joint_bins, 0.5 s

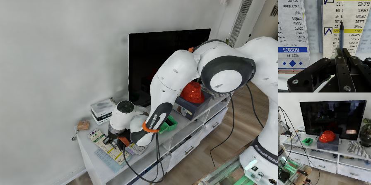R joints 56 55 -10 -99 -22 174 48, 522 -475 59, 16 -32 -94, 90 43 0, 7. Camera 644 51 731, -42 -74 -53, -89 46 5

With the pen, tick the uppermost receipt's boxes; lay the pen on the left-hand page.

108 146 172 179 154 37 99 0
